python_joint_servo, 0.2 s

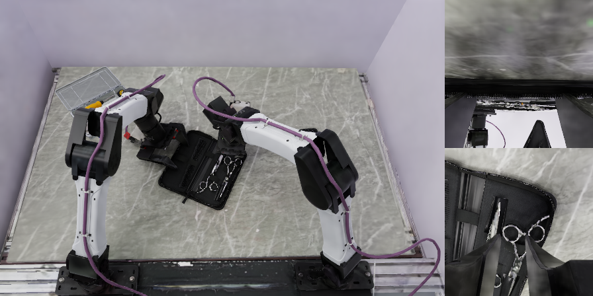R joints 40 118 88 -41 18 46, 358 -43 54, 44 -5 -90, -16 -99 -3, 28. L joints -14 131 94 -58 21 -81, 370 115 14, -15 -34 -93, 93 -37 -1, 88. Camera -167 25 960, 51 -4 -86, -2 -100 4
right.servo_j([0.701, 2.064, 1.541, -0.724, 0.322, 0.804])
right.gripper.move(0.028)
left.servo_j([-0.242, 2.278, 1.645, -1.014, 0.373, -1.418])
left.gripper.move(0.088)

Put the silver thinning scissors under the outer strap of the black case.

right.servo_j([0.682, 1.972, 1.525, -0.731, 0.313, 0.742])
right.gripper.move(0.027)
left.servo_j([-0.261, 2.271, 1.619, -1.015, 0.255, -1.415])
